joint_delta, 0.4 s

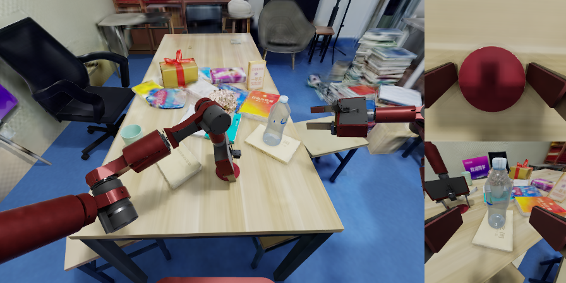R joints 145 -56 -99 -64 94 85 -57, 649 -336 182, 41 84 -36, 90 -43 0, 91. L joints -137 -114 145 -61 -34 89 24, 562 -59 15, 2 -30 -96, -100 -6 0, 92. Torso joints 430. Base. Head 0 45. Camera 97 0 613, 71 1 -70, 1 -100 -1

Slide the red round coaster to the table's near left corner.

R500500500500500500500501 L509498490487518513504457 B500500500 E500500
